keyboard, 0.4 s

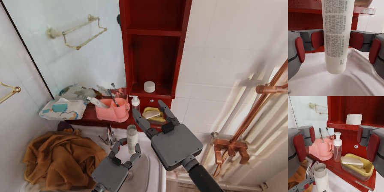R 18 429 444, -46 0 89, 89 2 46, 106. L -60 718 458, 48 2 88, 88 4 -48, 26. Base. Camera 634, 0 63 78, 100 0 0

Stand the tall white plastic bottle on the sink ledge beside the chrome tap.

R> a5 f22 q2 x1 L> d1 f18 w3 l1 x24
